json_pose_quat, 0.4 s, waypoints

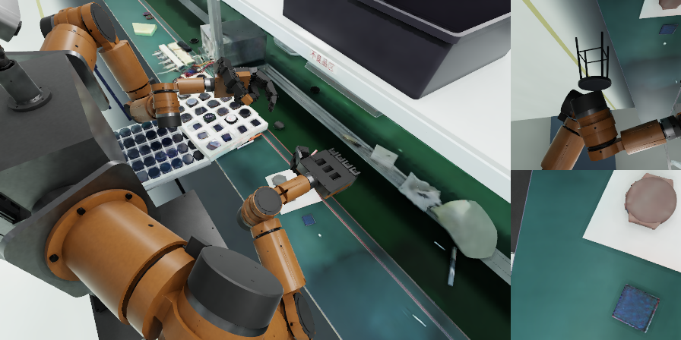R 504 -243 116, -10 29 -95, -81 54 25, 50, tips -94 -73 150, -111 -134 151, -78 -141 150, -38 -91 42, -19 -109 34. L 428 -1 303, -19 -96 -19, 79 -3 -61, 76, tips -95 68 154, -122 148 154, -97 167 151, -37 90 42, -18 109 35. Camera 70 -559 823, 32 51 -80, 84 -54 0
{"right": {"position": [0.504, -0.243, 0.116], "rotation": [0.022, -0.456, 0.876, 0.155], "gripper": 0.050, "thumb": [-0.094, -0.073, 0.150], "index": [-0.111, -0.134, 0.151], "middle": [-0.078, -0.141, 0.150], "ring": [-0.038, -0.091, 0.042], "little": [-0.019, -0.109, 0.034]}, "left": {"position": [0.428, -0.001, 0.303], "rotation": [0.218, 0.399, 0.660, -0.597], "gripper": 0.076, "thumb": [-0.095, 0.068, 0.154], "index": [-0.122, 0.148, 0.154], "middle": [-0.097, 0.167, 0.151], "ring": [-0.037, 0.090, 0.042], "little": [-0.018, 0.109, 0.035]}}

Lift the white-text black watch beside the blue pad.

{"right": {"position": [0.473, -0.153, 0.113], "rotation": [0.042, -0.473, 0.805, 0.356], "gripper": 0.048, "thumb": [-0.093, -0.073, 0.150], "index": [-0.112, -0.134, 0.151], "middle": [-0.078, -0.140, 0.150]}, "left": {"position": [0.428, -0.002, 0.303], "gripper": 0.075, "thumb": [-0.095, 0.069, 0.153], "index": [-0.122, 0.149, 0.154], "ring": [-0.037, 0.091, 0.042], "little": [-0.019, 0.109, 0.035]}}
